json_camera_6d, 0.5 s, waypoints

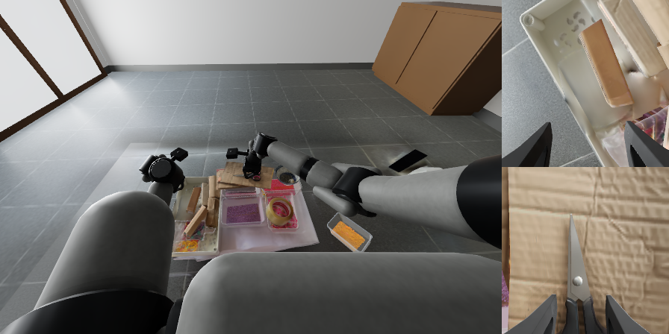R -14 29 753, -28 65 71, 10 -71 69, 34. L -280 64 653, 4 39 92, 90 40 -20, 49. Base. Camera 894, -1 -69 -72
{"right": {"position": [-0.014, 0.029, 0.753], "rotation": [-0.955, -0.264, -0.138, 0.098, -0.714, 0.693], "gripper": 0.034}, "left": {"position": [-0.280, 0.064, 0.653], "rotation": [0.444, -0.830, 0.336, 0.895, 0.396, -0.204], "gripper": 0.049}, "base": [0.000, 0.000, 0.000]}

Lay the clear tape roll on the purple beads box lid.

{"right": {"position": [-0.016, 0.022, 0.745], "rotation": [-0.952, -0.269, -0.146, 0.098, -0.721, 0.686], "gripper": 0.038}, "left": {"position": [-0.280, 0.064, 0.653], "rotation": [0.445, -0.830, 0.336, 0.895, 0.397, -0.203], "gripper": 0.050}, "base": [0.000, 0.000, 0.000]}
